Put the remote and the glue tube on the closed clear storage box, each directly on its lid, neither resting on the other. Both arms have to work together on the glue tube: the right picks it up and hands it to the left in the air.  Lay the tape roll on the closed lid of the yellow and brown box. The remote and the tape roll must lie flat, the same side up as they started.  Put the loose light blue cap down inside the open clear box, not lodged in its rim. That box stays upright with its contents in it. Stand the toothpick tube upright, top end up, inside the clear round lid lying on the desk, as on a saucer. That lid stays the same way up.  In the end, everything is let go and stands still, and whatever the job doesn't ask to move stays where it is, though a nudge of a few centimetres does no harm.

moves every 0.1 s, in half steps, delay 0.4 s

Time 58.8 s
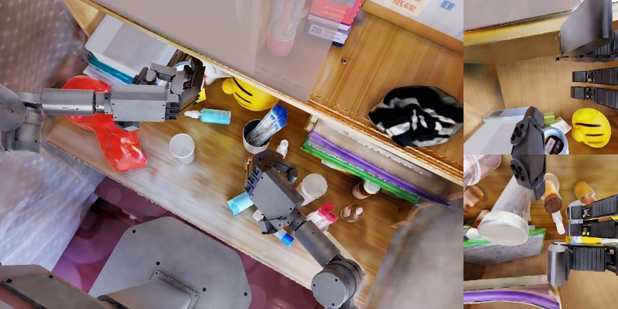C575 R529744299549575544542525412051e548716180 L461699350499535594596475510070e407616301

R497498497
R499500498502502499500
R499500498
R497500495
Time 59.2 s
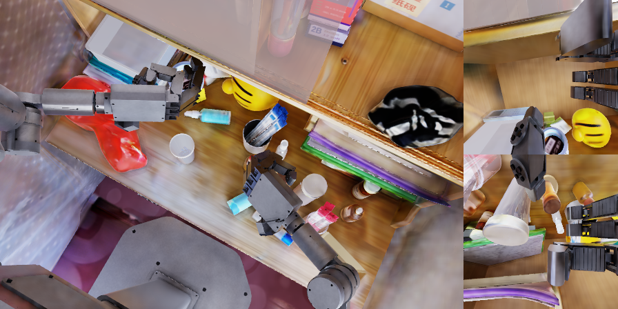C575 R529743298550575544540526412051e547717178 L461699350499535594596475510070e407616301

R497498497501502498500
R497498497
R497498497
R497498497502502499500
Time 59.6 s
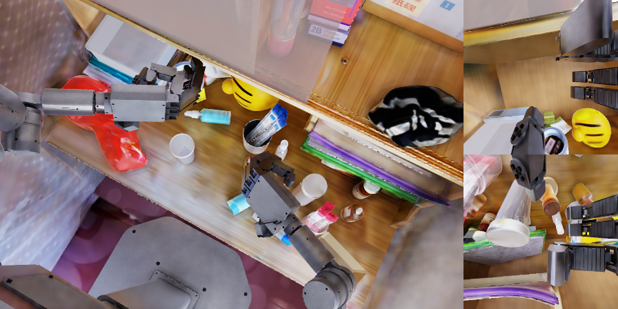C575 R528743297551574544539526412051e545717177 L461699350499535594596475510070e407616301

R497498497
R497500495
R499498496500502500500
hold
